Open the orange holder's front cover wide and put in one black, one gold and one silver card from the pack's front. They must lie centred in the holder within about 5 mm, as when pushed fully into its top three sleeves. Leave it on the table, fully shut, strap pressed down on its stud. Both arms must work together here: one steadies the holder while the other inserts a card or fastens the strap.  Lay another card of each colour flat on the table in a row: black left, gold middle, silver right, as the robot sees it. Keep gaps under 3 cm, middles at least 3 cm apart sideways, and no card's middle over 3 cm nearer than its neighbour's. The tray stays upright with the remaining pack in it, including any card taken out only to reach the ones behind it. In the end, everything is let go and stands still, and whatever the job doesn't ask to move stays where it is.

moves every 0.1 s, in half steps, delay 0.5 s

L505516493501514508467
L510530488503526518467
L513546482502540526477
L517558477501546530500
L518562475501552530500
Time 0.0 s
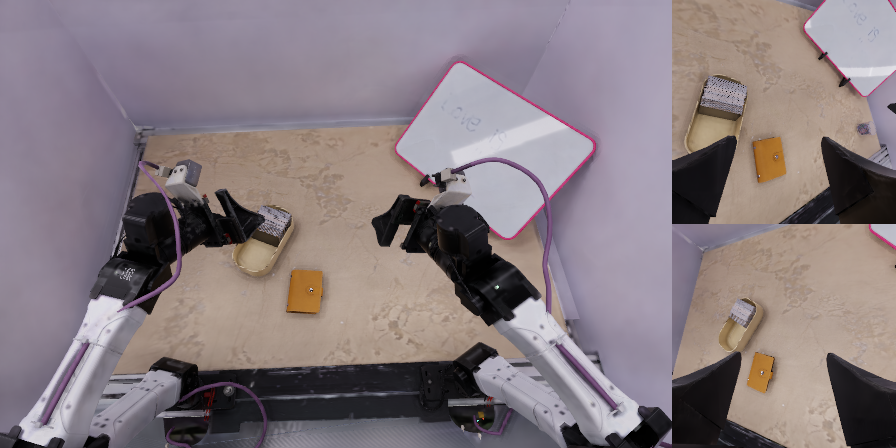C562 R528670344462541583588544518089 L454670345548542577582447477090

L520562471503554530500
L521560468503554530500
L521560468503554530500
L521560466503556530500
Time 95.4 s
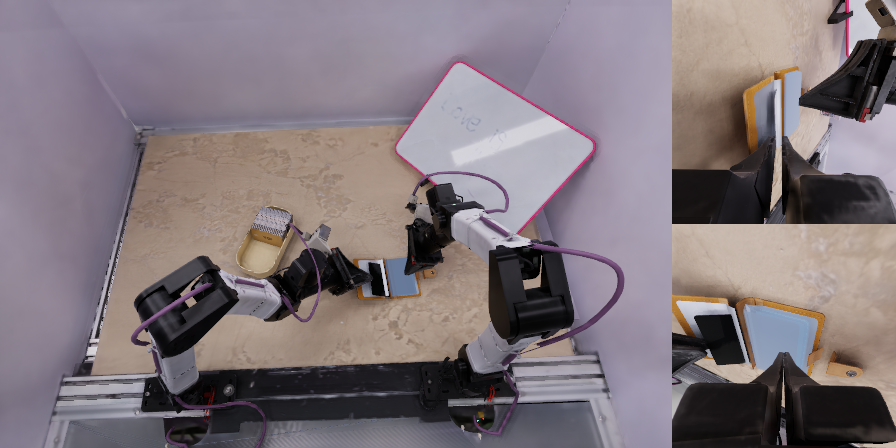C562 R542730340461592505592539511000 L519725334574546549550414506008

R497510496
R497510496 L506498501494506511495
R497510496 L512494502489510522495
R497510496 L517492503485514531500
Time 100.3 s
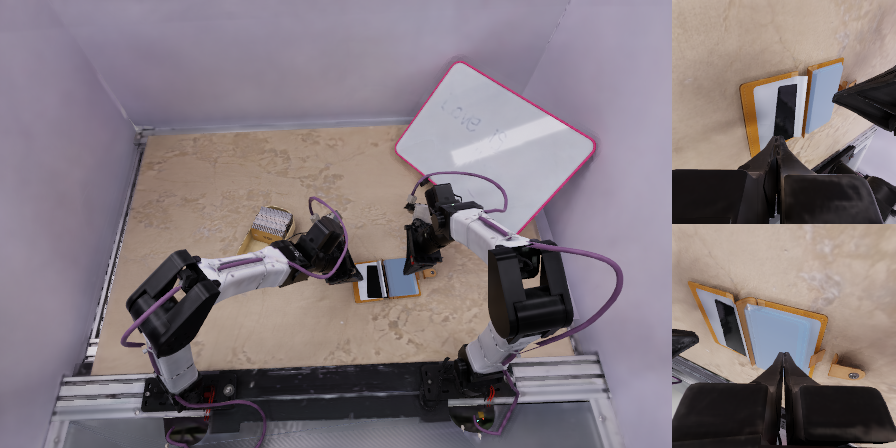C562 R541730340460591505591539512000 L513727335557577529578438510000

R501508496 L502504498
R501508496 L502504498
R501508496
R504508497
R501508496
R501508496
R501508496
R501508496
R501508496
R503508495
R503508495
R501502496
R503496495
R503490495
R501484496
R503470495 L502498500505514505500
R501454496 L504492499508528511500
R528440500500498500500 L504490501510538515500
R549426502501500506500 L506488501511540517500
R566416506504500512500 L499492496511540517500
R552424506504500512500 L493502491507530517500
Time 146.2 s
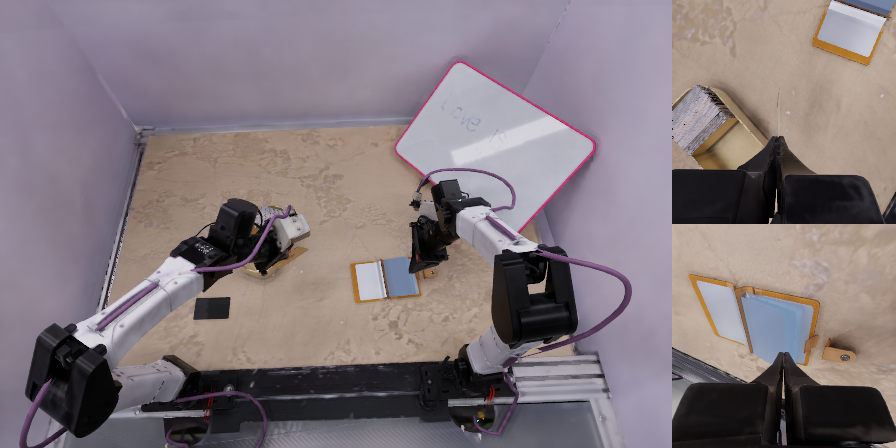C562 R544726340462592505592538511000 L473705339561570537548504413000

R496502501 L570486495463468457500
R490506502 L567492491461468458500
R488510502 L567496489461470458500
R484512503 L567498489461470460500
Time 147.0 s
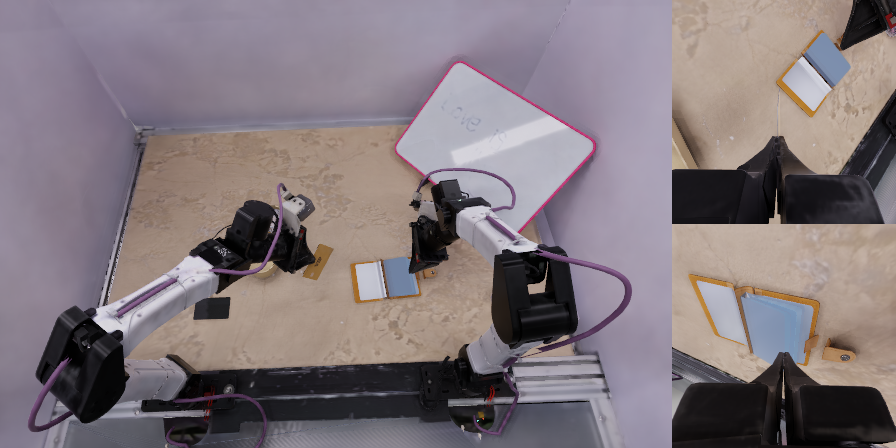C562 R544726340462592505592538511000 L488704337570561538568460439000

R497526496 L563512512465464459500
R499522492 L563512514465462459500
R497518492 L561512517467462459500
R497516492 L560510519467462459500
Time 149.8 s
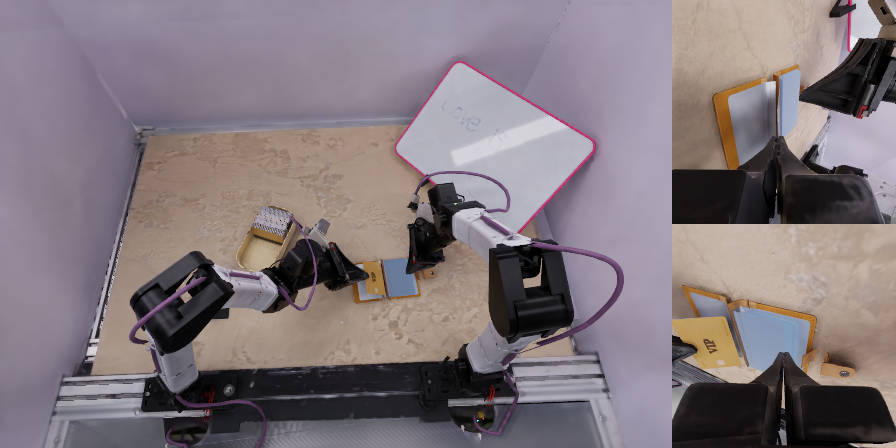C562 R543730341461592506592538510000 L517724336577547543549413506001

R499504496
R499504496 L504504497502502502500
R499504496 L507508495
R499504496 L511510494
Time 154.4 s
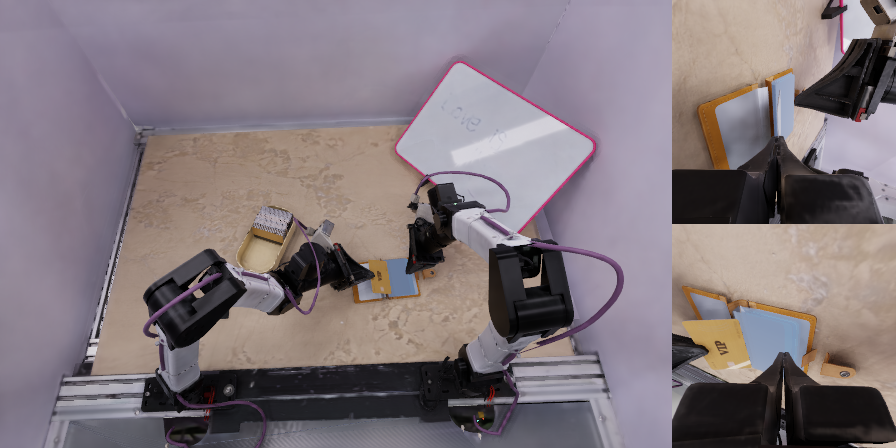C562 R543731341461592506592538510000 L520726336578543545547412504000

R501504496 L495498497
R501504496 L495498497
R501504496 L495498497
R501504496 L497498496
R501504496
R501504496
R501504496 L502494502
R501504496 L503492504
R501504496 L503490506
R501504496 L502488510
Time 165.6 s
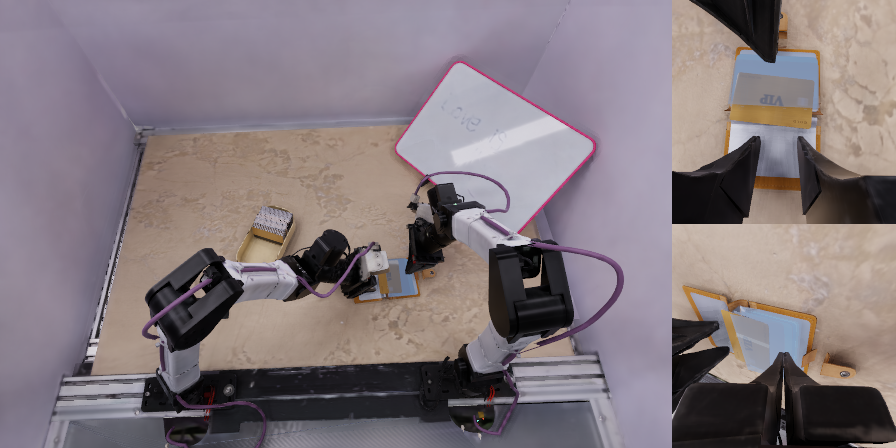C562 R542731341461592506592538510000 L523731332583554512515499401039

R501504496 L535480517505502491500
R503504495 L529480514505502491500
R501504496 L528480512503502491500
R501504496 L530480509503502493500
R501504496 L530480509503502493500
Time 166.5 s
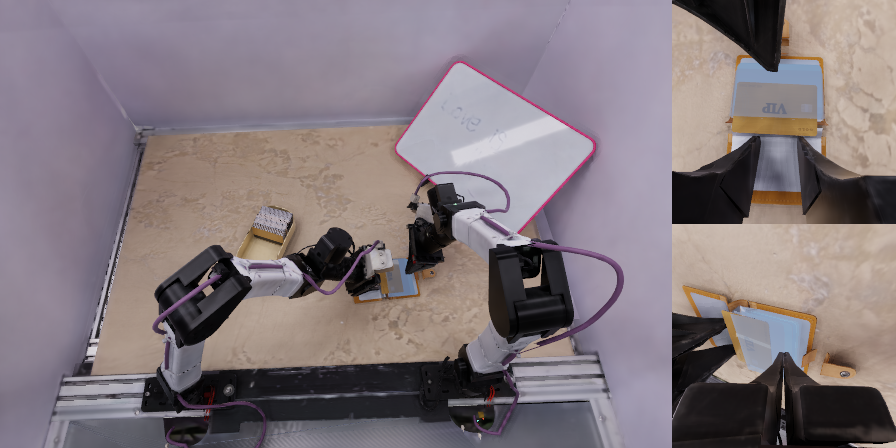C562 R542731341461592506592538510000 L526731334584552511514500401039

R501504496 L518482509503498493500
R501504496 L516482510501498494500
R501504496 L516482510501498494500
R503504495 L516482510503498493500
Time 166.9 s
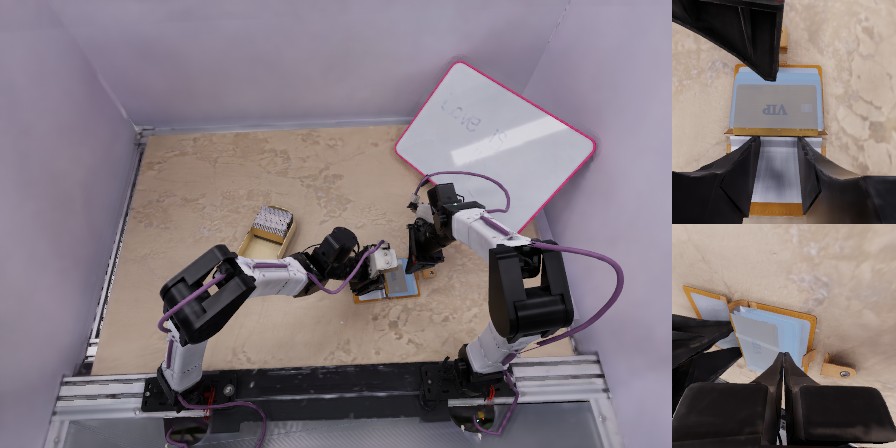C562 R542731341461592506592538510000 L529731334585552511512500401039

R501504496 L514482510503498493500
R501504496 L514482510503498493500
R501504496 L513482508503500493500
R503504495 L513482508503500493500
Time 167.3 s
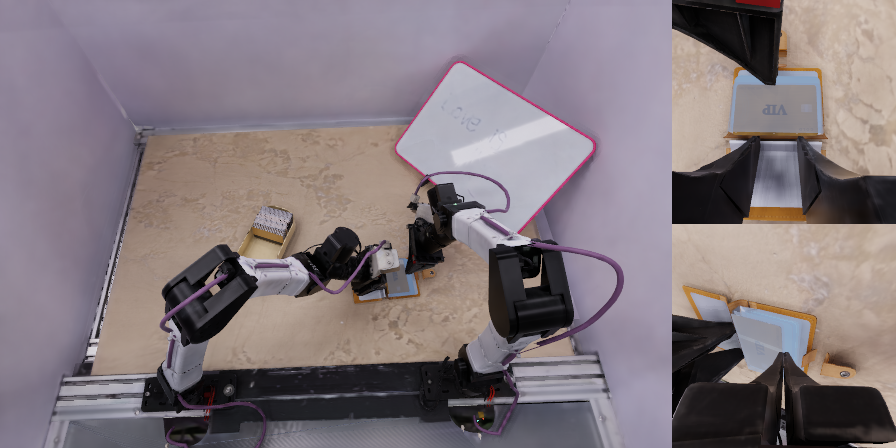C562 R542731341461592506592538510000 L529731334585552511512500401039

R503504495 L513482508503500493500
R501504496 L507482507505500493500
R501504496 L503480506505500493500
R501504496 L497480505505500493500
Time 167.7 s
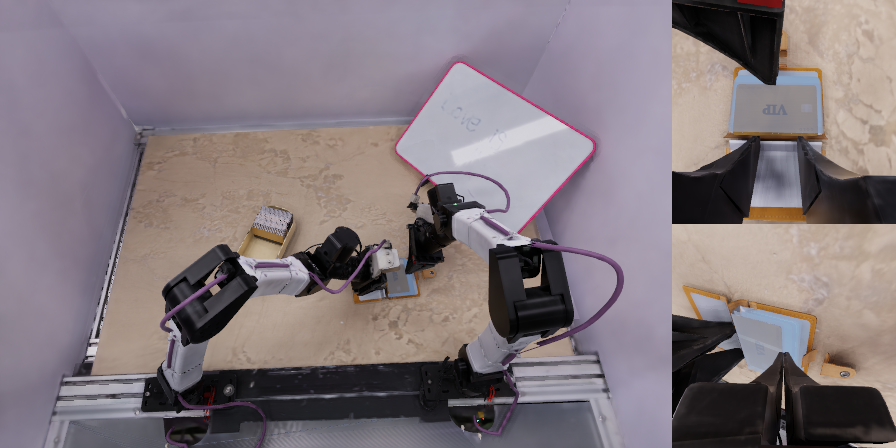C562 R542731341461592506592538510000 L529731334585552510513499401039

R501504496 L490480504505500493500
R501504496 L490480504505500493500
R501504496 L492480503505500493500
R501504496 L496480503503500493500
R501504496 L501480504503500493500
R501504496 L505480505503500493500
R501504496 L509480505503500493500
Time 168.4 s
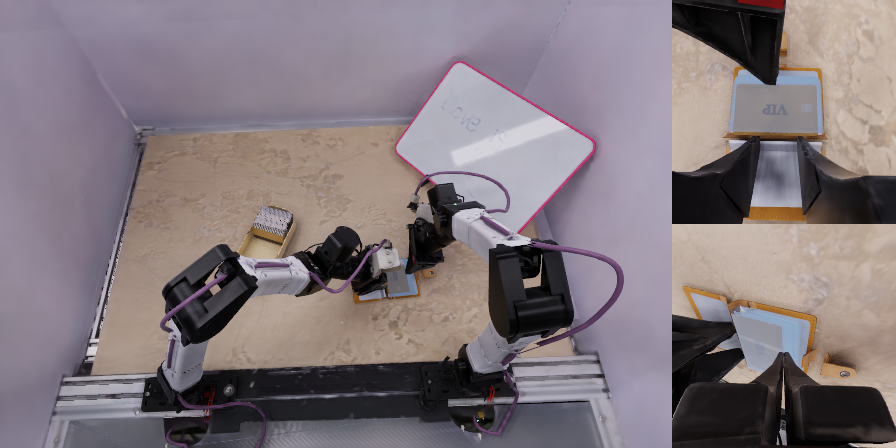C562 R542731341461592506592538510000 L529731334584553510513499401039

R501504496 L513478506503500493500
R501504496 L517476507505500493500
R501504496 L521474507505500493500
R501504496 L524474508505500493500
R501504496 L524474508505500493500
R501504496 L524474508505500491500
R501504496 L523474506507500491500
R501504496 L524474508506500489500
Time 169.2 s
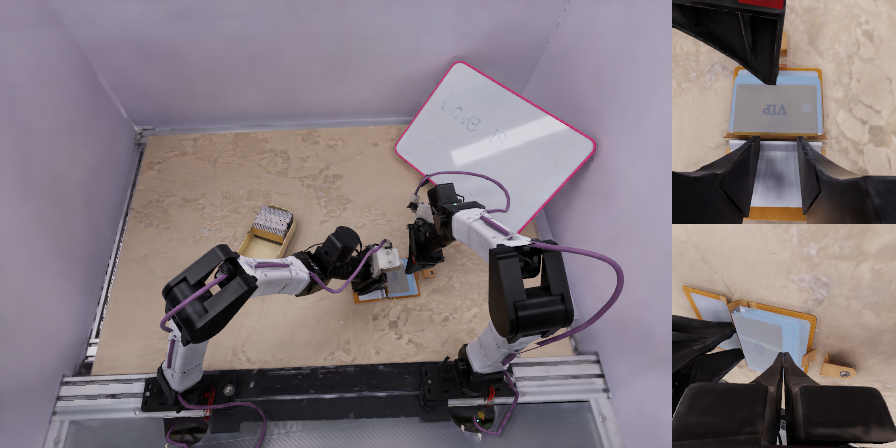C562 R543731341461592506592538510000 L529731334584553510513499401039

R501504496 L523474506506500489500
R501504496 L524474508506500489500
R501504496 L523474506506500489500
R501504496 L523474506506500489500
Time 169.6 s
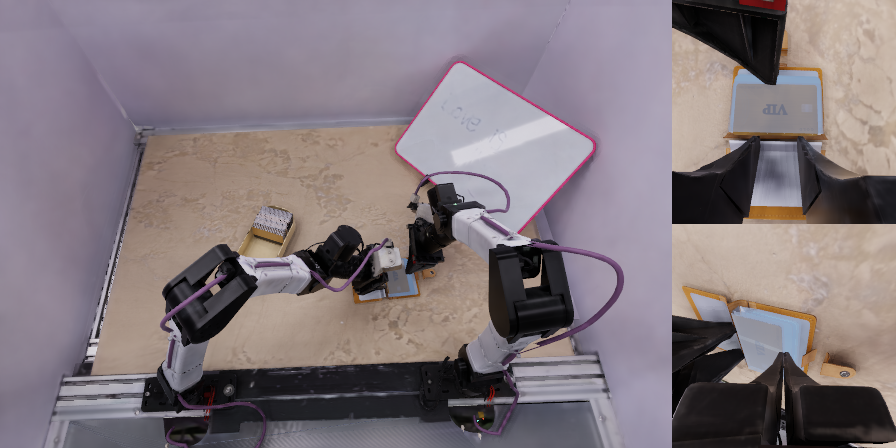C562 R543731341461592506592538510000 L530731334584554510513498401039

R501504496 L524474508506500489500
R501504496 L523474506506500489500
R501504496 L513474506506500489500
R501504496 L503474506506500489500
R501504496 L495474505506500489500
R501504496 L486474502506500489500
R501504496 L488466502506500489500
R501504496 L490458504507502491500
R501504496 L496460503505502493500
R501504496 L503462504505502493500
R501504496 L507462505505500493500
R501504496 L507466505505500493500
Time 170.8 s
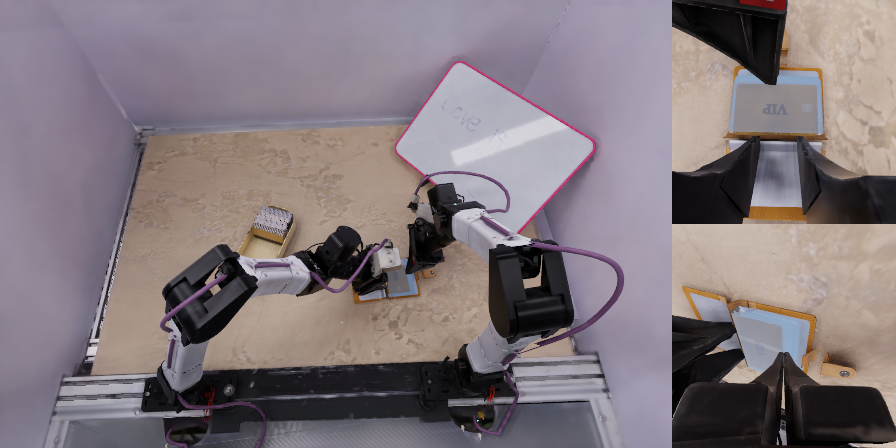C562 R543731341461592506592538510000 L530731334584553511513499401039

R501504496 L507472505505500493500
R501504496 L507472505505502493500
R501504496 L507470505505502493500
R501504496 L507470505505502493500
R501504496 L507470505505502493500
R501504496 L507470507505502493500
R501504496 L507470505505502493500
R501504496 L507472505505502493500
R501504496 L507472505505500493500
R501504496 L507472505505500493500
R501504496 L507474505505500493500
R501504496 L507474505505500493500
R501504496 L505480503503502495500
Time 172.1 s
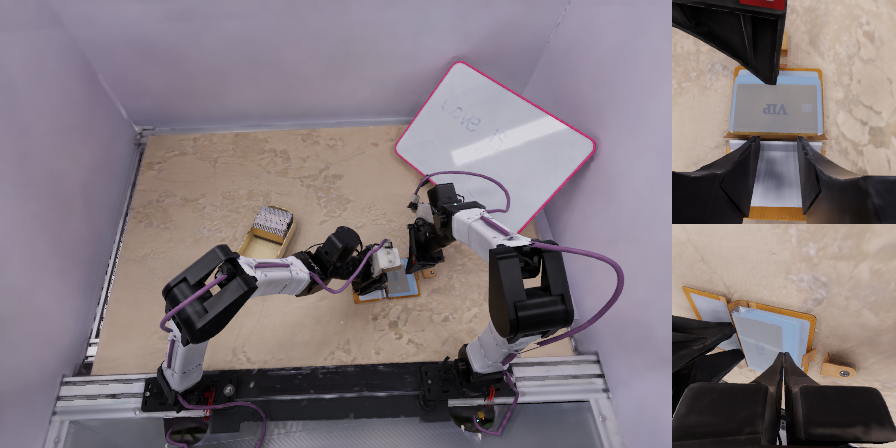C562 R543731341461592506592538510000 L530731334584553511513499401039

R501504496 L505486503
R501504496 L505488503
R501504496
R501504496 L491520493497500505500
R501504496 L489530492495500507500
R501504496 L489530492495500507500
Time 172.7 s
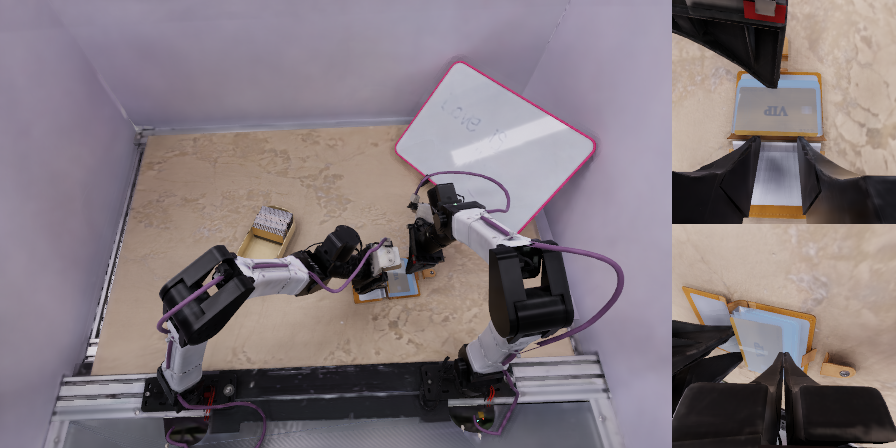C562 R543731341461592506592538510000 L530728335585551512513500401039

R501504496 L489528492495500507500
R501504496 L489528492495500507500
R501504496 L489528492495500507500
R501504496 L489526492495500507500
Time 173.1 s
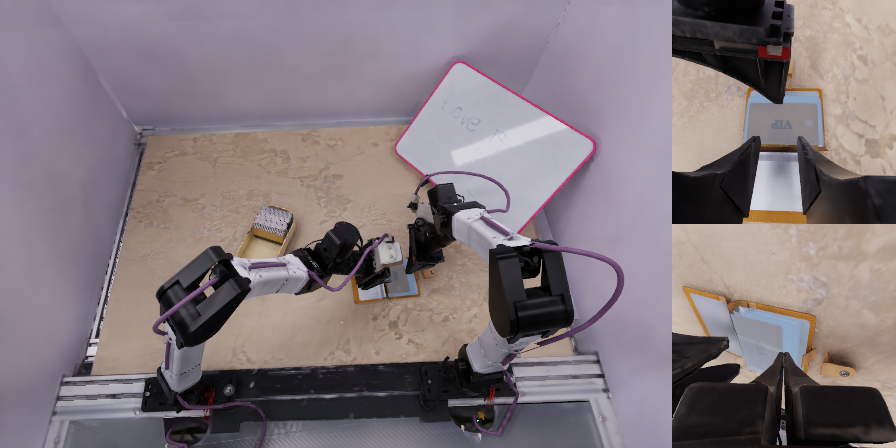C562 R543731341461592506592538510000 L532724336587547513513503401039

R501504496 L491522493495500505500
R501504496 L493518497
R501504496 L495516497
R501504496 L498514498
R501504496 L498510498
R501504496 L498504500
R501504496
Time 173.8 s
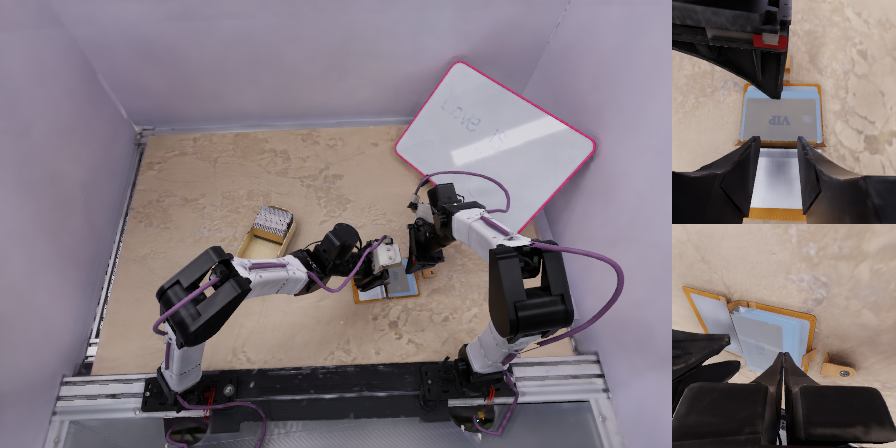C562 R543730341461592506592538510000 L531725335587548512513502401039

R501504496
R501504496
R501504496 L500500502
R501504496 L498502500
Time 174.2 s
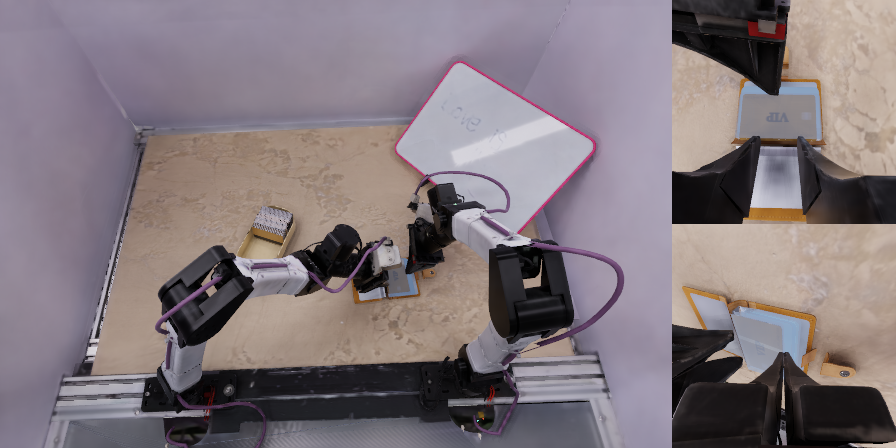C562 R543730341461592506592538510000 L531727335586549512513501401039

R501504496
R501504496 L498506500
R501504496
R501504496
R501504496
R501504496 L502496502
R501504496 L502496502
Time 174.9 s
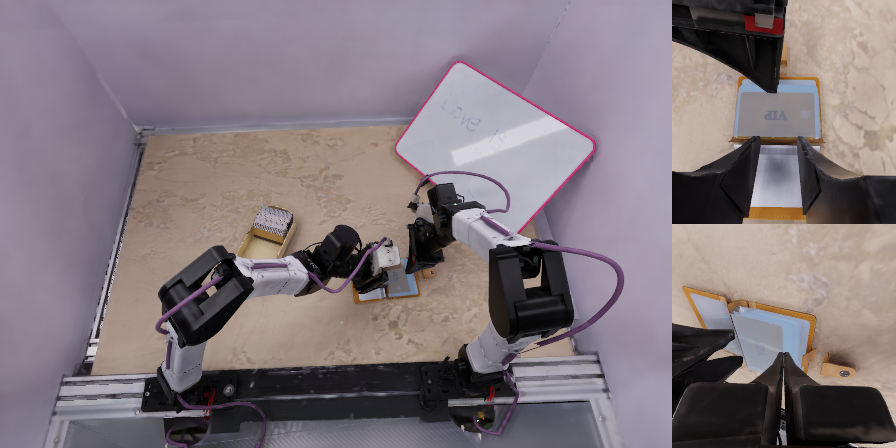C562 R543731341461592506592538510000 L530728334586550511513500401039

R501504496 L503496504
R501504496 L503496504
R501504496 L502496502
R501504496
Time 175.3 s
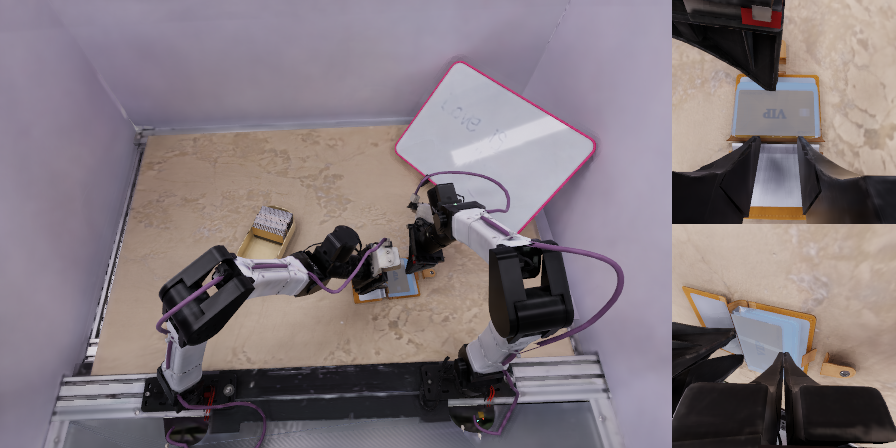C562 R543730341461592506592538510000 L530729334586551511513500401039

R501504496
R501504496
R501504496
R501504496 L500502500
R501504496 L500504500
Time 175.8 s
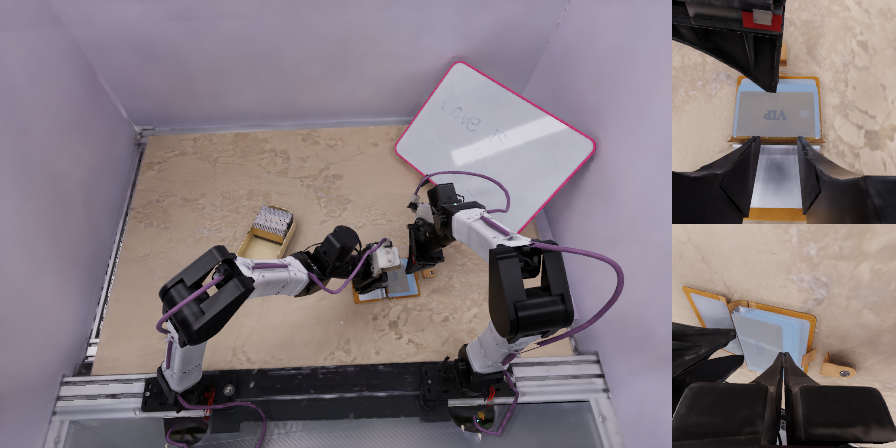C562 R543730341461592506592538510000 L530728334586550511513500401039

R501504496 L502504500
R501504496 L504504501
R501504496 L508504501
R501504496 L509500503
R501504496 L511500504
R501504496 L513500506
R501504496 L513500506
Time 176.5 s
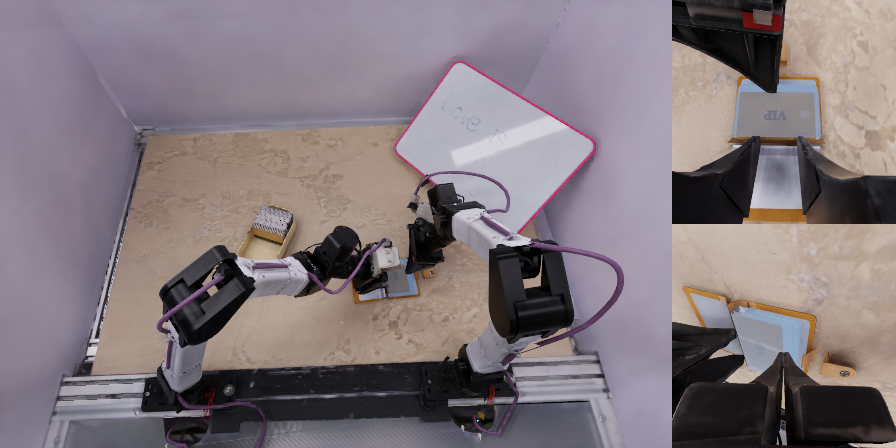C562 R543731341461592506592538510000 L530729334586550511513500401039

R501504496 L513500506
R501504496 L513498506
R501504496 L511498506
R501504496 L511498506
R501504496 L511498506
R501504496 L513498506
R501504496 L513498506
R501504496 L511498506
R501504496 L511498506
R501504496 L507494507
R501504496 L503490506
R501504496 L499466504
R501504496 L497442505
R503492495 L470432493507502507511
R505482495 L449420482516504512511
R505480495 L450418482520506509508
R506460497 L435434476527506518500
R506442497 L423458476531508528500
R506442499 L432482478525504528500
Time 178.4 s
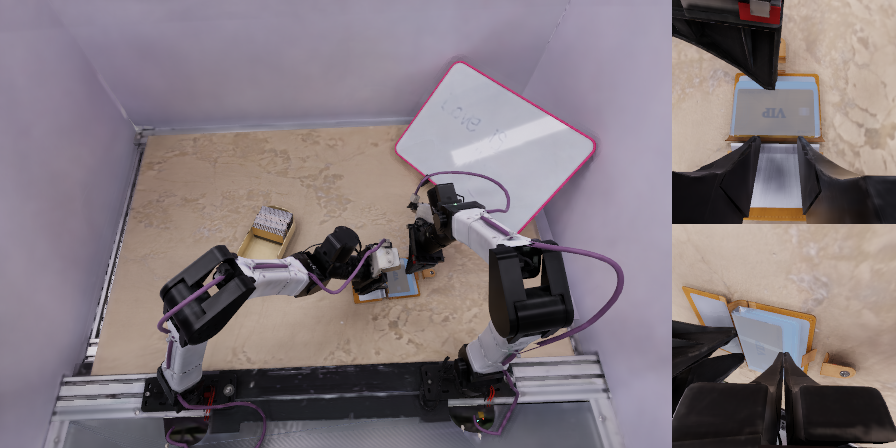C562 R543731341461592506592538510000 L530729334585551510512499401041

R481448505505506493500 L430470491529506532500
R457460507506512489500 L429456501534508533500
R438468504503520483500 L433446525539512538500
R433472509503526481500 L442430546543512540500
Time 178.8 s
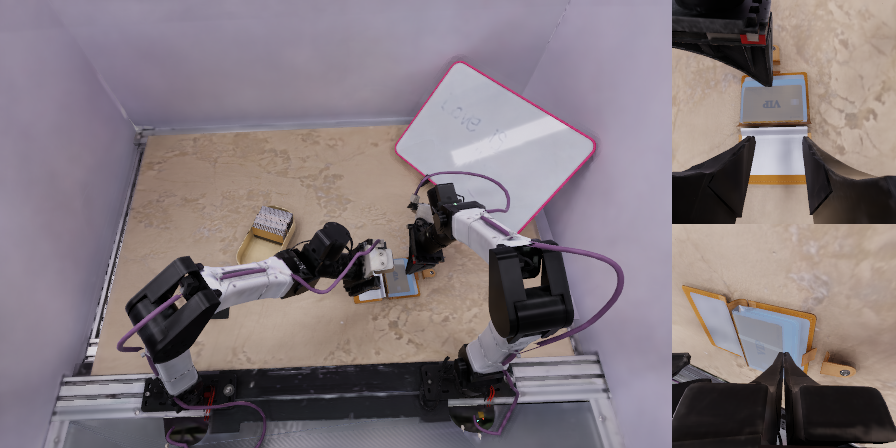C562 R543730340462592505592538509000 L523718331584552511509508401050

R448484518506526485500 L446426569545514539500
R460496527507522491500 L438434579545512541500
R478500530508518497500 L438460558532508535500
R491504532508514499500 L424478546530508536500
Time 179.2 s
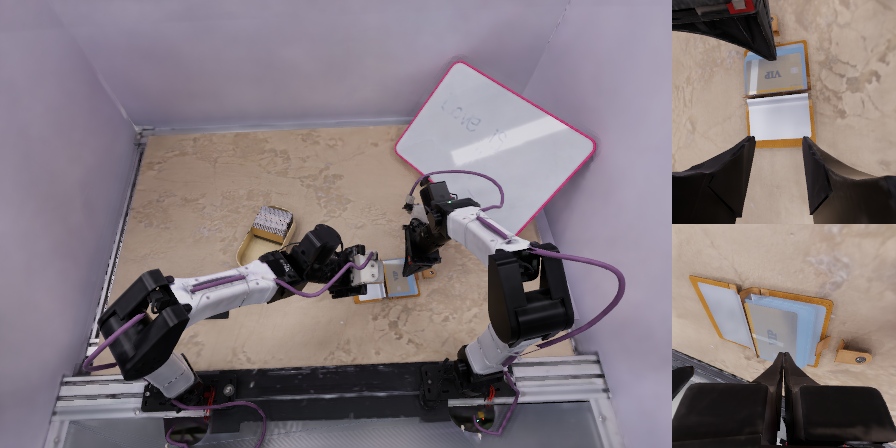C562 R539728337465594502593535508000 L514715329577562515503520402050

R495502529510508500500 L413488538530510538500
R498500525508506501500 L424486532527508530500
R501506518506504499500 L414480534531508529500
R504510514504504499500 L407480529535508531500
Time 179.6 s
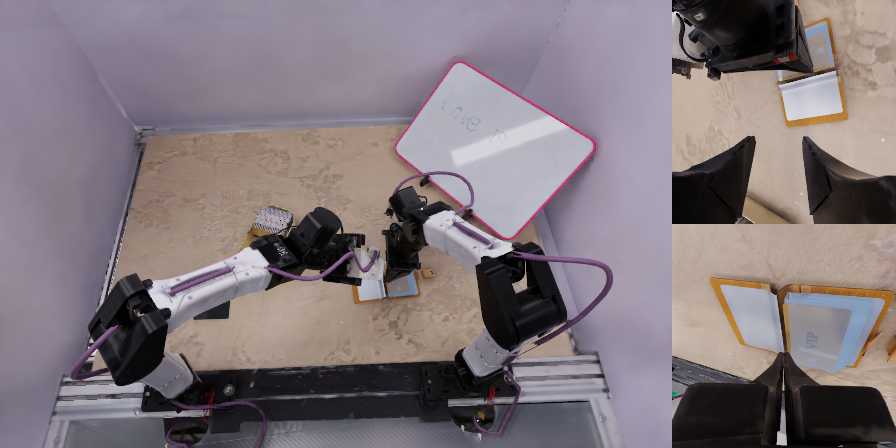C562 R529728334471596501596529502000 L509705337569569522491539408050

R504508512 L414484522531508528500
R504504512 L406488523531508529500
R502502512 L405488527533510531500
R504500512 L415490524529508528500
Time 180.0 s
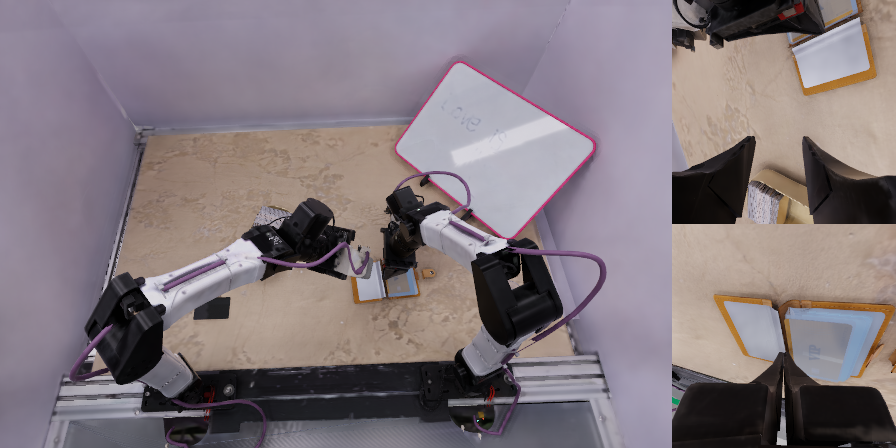C562 R528730337471596504596529499000 L500706343560575527481546414050

R504500512 L411486526533508529500
R504500510 L410484531535510531500
R504498510 L421484527531508528500
R503498508 L418480531533508527500
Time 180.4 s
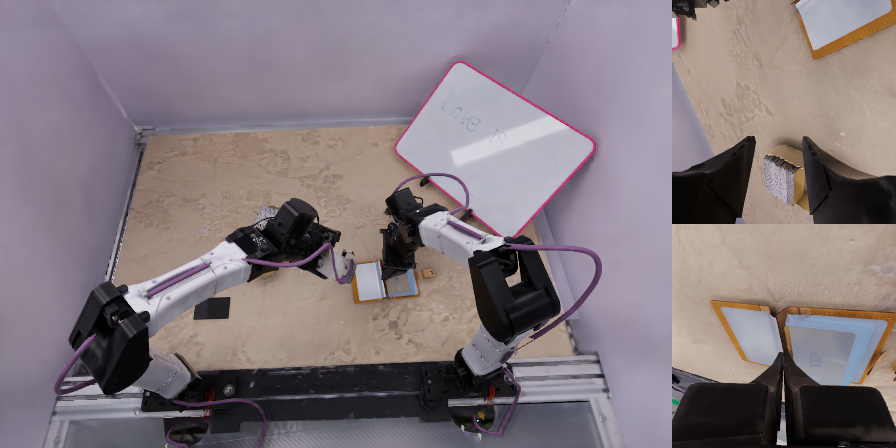C562 R528731337471596505596529499000 L488706347552578535470555422050

R501500508 L417476536534508525500
R501500508 L420480531530508524500
R501500508 L418492531523504517500
R501498508 L424504532518504511500
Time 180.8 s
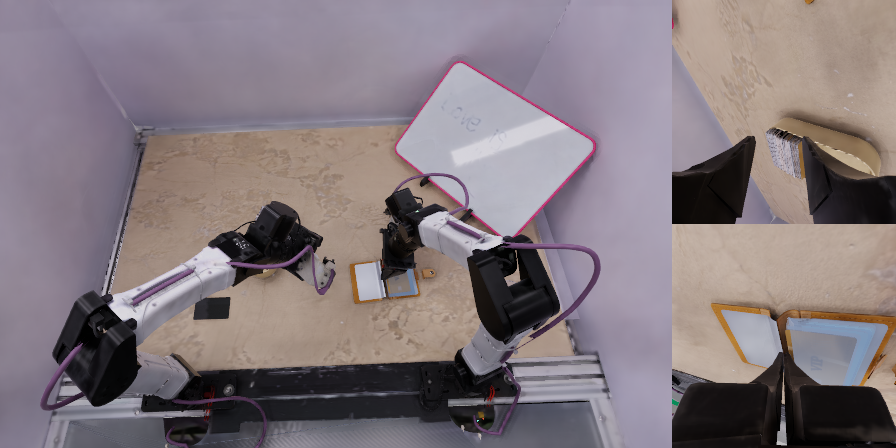C562 R528732338471596505596529498000 L478708349545579541460559430050

R502498510 L427516528511502506500
R504496510 L445524521509504505500
R504496510 L464522518508506501500
R504496510 L485512510508508499500
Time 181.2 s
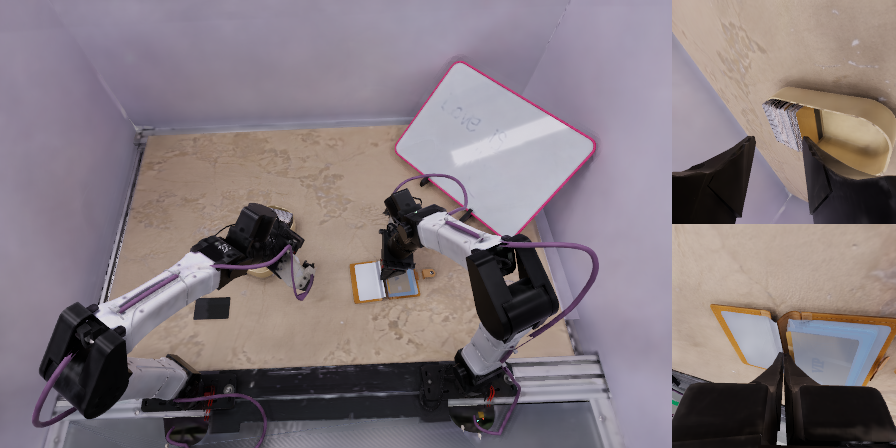C562 R527733337471596505596529498000 L466708353538579548452561438050

R506480509 L493504507506506499500
R503468508 L501496506504504499500
R503458508 L501496504
R501456508
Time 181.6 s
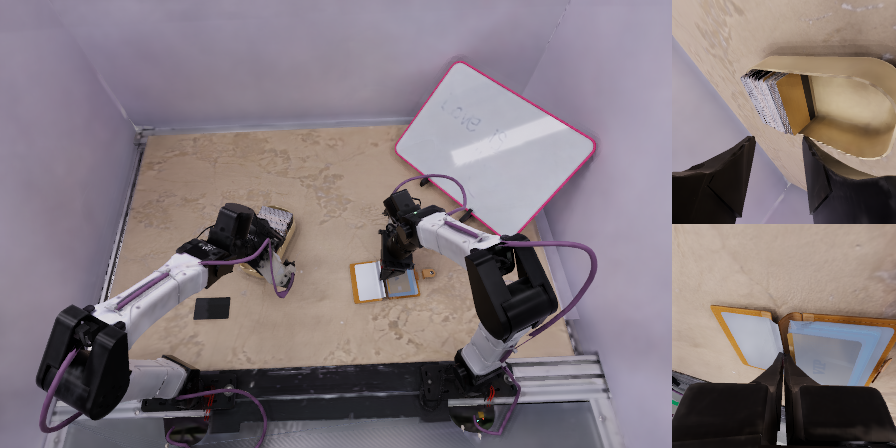C562 R527733337471596505596529498000 L454714357535578551450562440050

R500450512506502501500
R498448514508500501500 L496502499
R496446515508500501500 L496502499
R496446515509500503500
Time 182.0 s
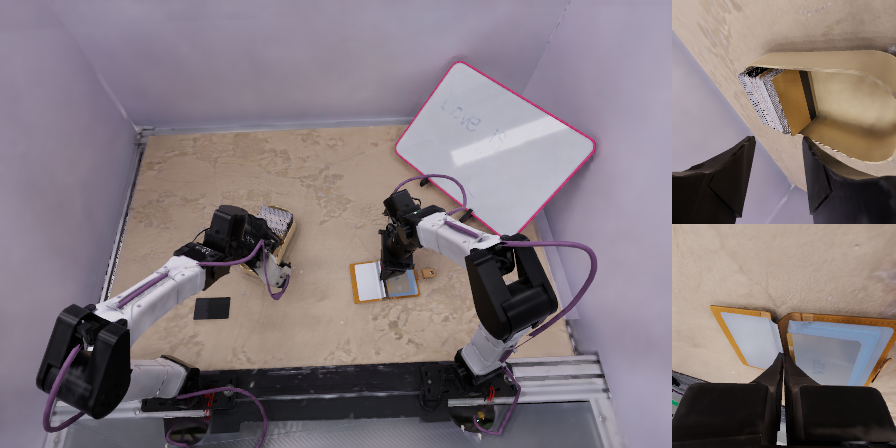C562 R527733337471596504596529498000 L453714358537577553449564442050

R496446515509500503500
R498446512507500503500
R498452512507500503500
R498458512507500503500
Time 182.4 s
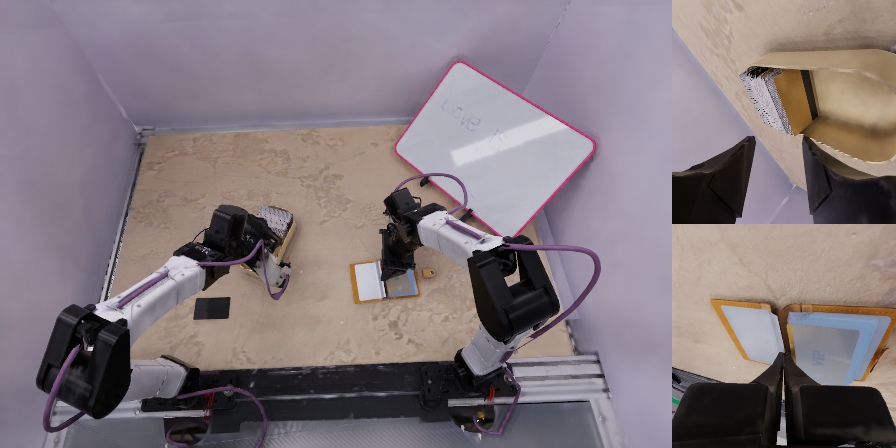C562 R527730337472596504596528498000 L453714358537577553449564443050

R498464511506500501500
R498466512509500503500
R496466515509500503500
R496466515509500503500
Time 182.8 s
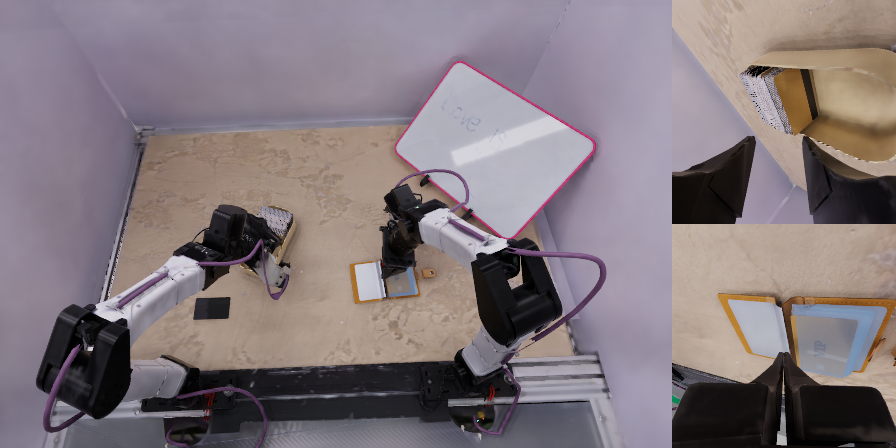C562 R527727337472596504596528498000 L453714358537577553449564443050

R496468513509500503500
R499480508
R502494502
hold
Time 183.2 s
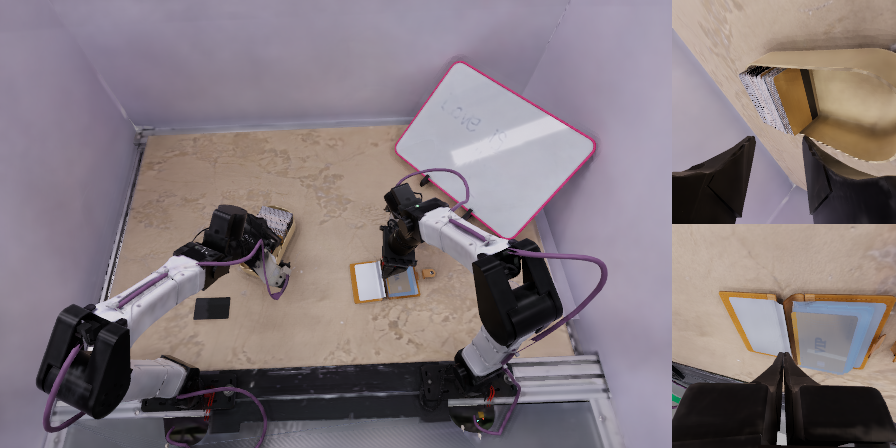C562 R528727337473596503596527497000 L453714358537577553449564443050

R500504498
R500504500
R500504500
R500504502
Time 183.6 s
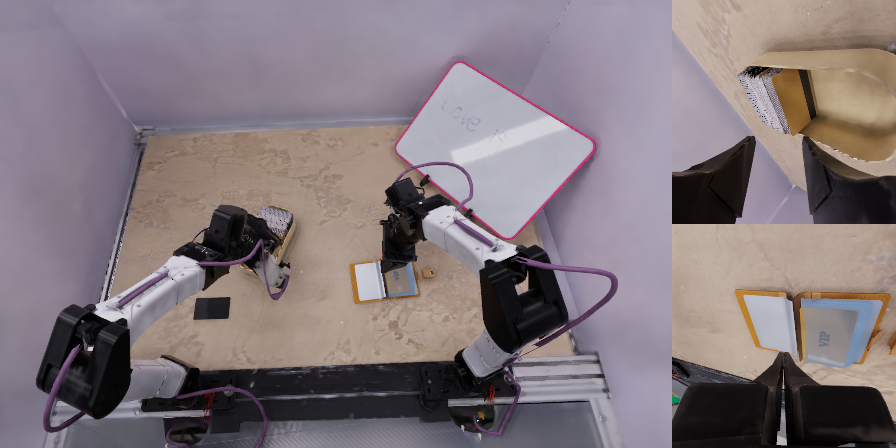C562 R527722338471595507596529499000 L453714358536577552449563442050

hold
hold
hold
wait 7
R521494503500496512500
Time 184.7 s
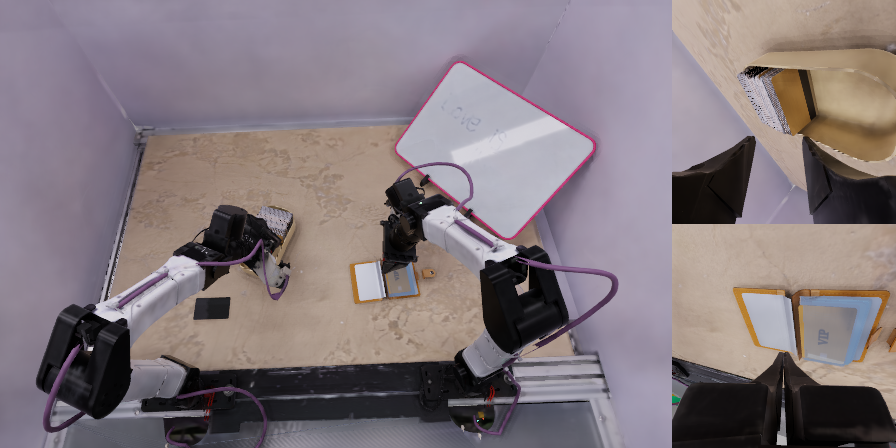C562 R527722338472596506596529498000 L453714358536577552449563442050

R543490505502494524500
R564490506501490534500
R571494499502486540500
R559506489503478544500
R548516484506474548500
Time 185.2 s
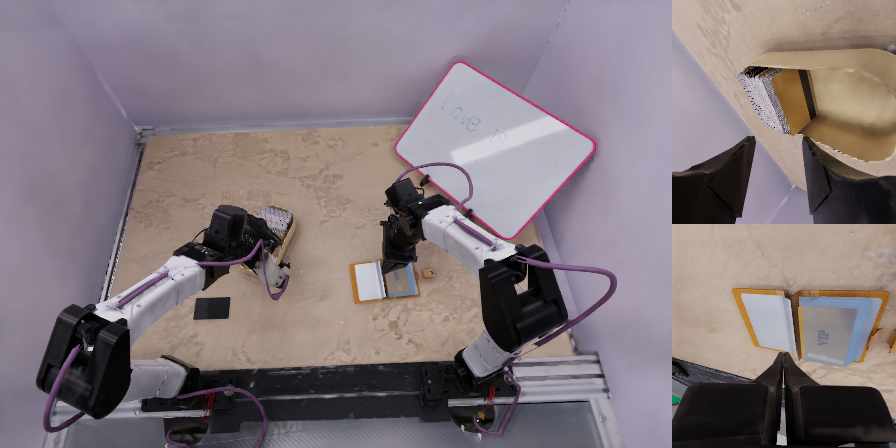C562 R527723338472596506596528498000 L453714358536577552449563442050

R525538482504472550500
R509558480502474550500
R478548475502478540500
R458524476505484530500
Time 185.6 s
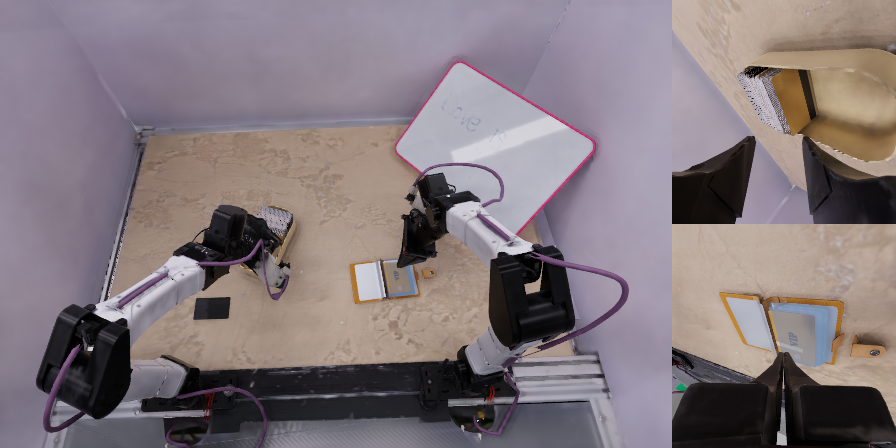C562 R538722342461592507592539497000 L453714358536577552449563442050

R449494484507490521500
R449480488506492515500
R451470484504496514500
R452460481502500512500
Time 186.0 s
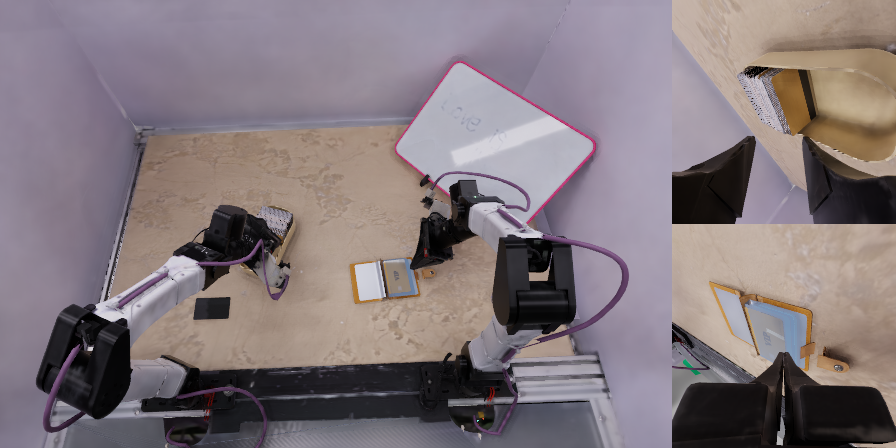C562 R545730341443582502582557503000 L453714358536577552449563442050

R449456482501502506500
R444458481500502500500
R440468479500504488500
R441478485501506480500
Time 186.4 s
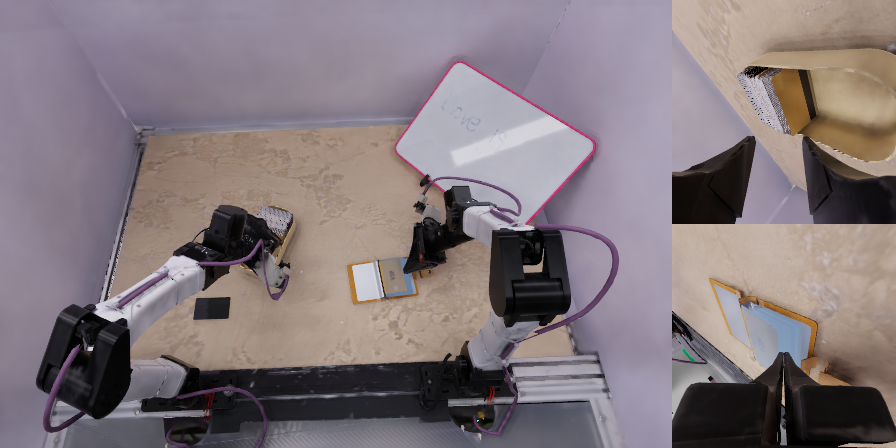C562 R540731341439579501579560509000 L453714358536577552449563442050

R442488493504508471500
R443496501507510467500
R465498508508512474500
R485498510506512485500
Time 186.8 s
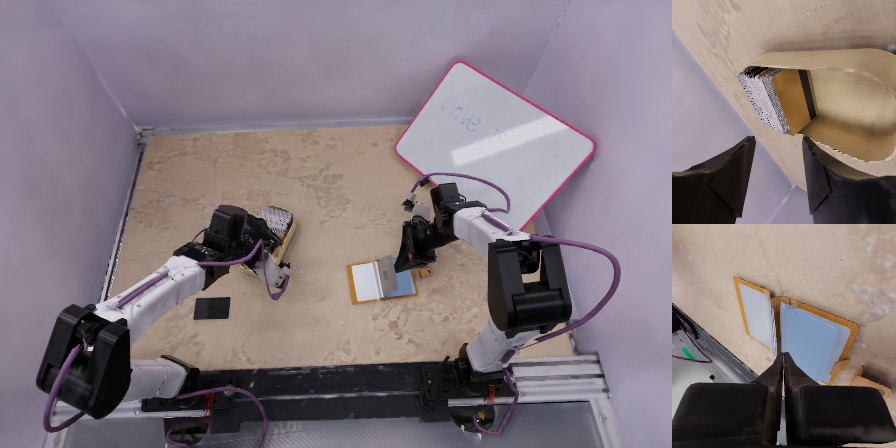C562 R533726339439579501579560512000 L453714358536577552449563442050

R533500515504512489500
R566498520505510491500
R584498517503508491500
R570496505503502493500
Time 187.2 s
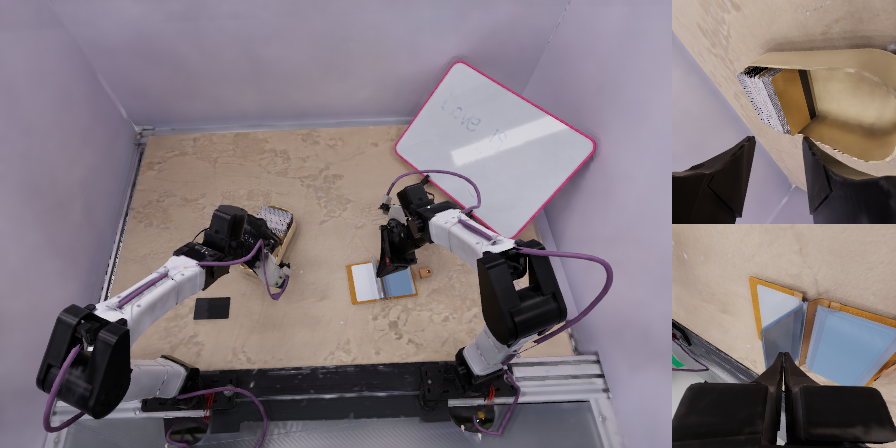C562 R521725336452588500587547515000 L453714358536577552449563442050

R558494495501496494500
R549492490501494496500
R549492490501494496500
R547492492504496497500
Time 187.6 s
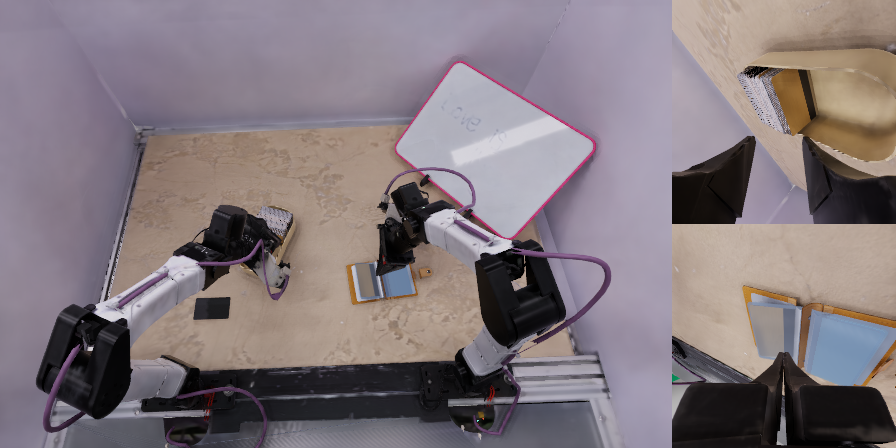C562 R527726339457590505590542509000 L453714358536577552449563442050

R539490492504494497500
R531490491502494498500
R529490489
R527490490
